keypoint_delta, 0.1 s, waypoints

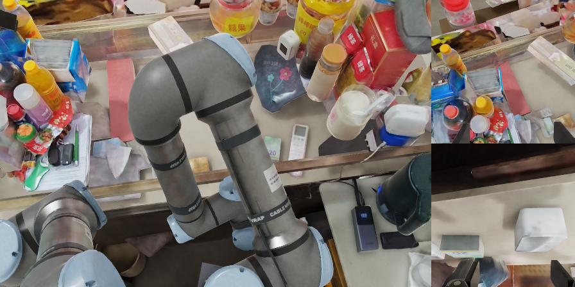R 104 1251 466, 7 54 84, -100 0 9, 76. L -412 628 518, 12 88 47, 98 -2 -20, 87. Camera 1303, 0 92 40, 100 0 0

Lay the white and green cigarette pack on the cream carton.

R530502506505495503496495503
